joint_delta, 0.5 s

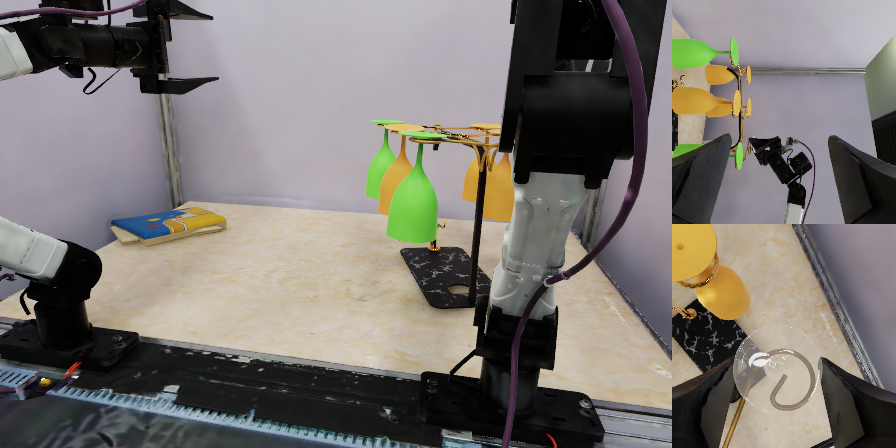R joints -6 63 75 -47 15 9, 301 -380 307, 76 -34 -56, -41 -91 1, 70. L joints -13 41 58 -17 12 -90, 251 178 429, 91 -43 0, 0 0 100, 86. Camera -473 -203 403, 92 20 -33, 22 -98 0

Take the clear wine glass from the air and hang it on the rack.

R490470429568487484492 L500500500500500500501
